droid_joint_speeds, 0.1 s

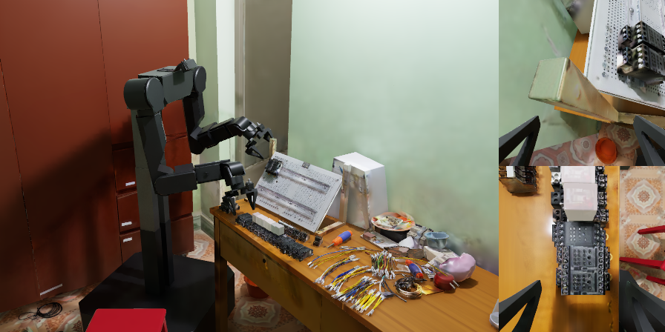R joints -7 -5 31 -88 16 -66 80, 374 -112 51, 36 -27 -90, -60 -80 0, 88. L joints -5 -19 -5 125 2 -14 -66, 373 216 205, 78 -3 -62, -35 -85 -39, 99. Camera 970 -1741 874, -31 89 -34, 94 33 0

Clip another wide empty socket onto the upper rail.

[0.01, 0.00, 0.00, 0.03, -0.13, -0.01, -0.11, 0.12, 0.00, 0.00, 0.00, 0.00, 0.00, 0.00, 0.00, 0.01]
